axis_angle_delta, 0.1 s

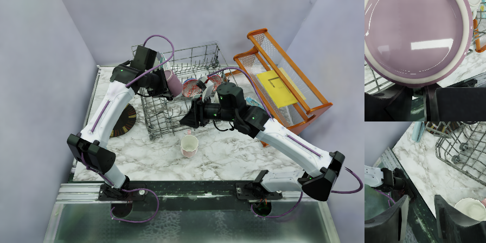R 204 26 315, 34 86 -39, 68 -51 -52, 36. L 333 94 297, 48 -43 -76, -3 -88 48, 14. Camera -166 47 948, 49 -1 -87, -1 -100 1

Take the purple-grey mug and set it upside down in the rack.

right position: -2.1 -1.5 -7.1; rotation: -0.97 0.03 0.26 21.2; gripper: 3.6
left position: 2.6 1.7 -0.5; rotation: 0.93 -0.31 -0.21 19.1; gripper: 0.0
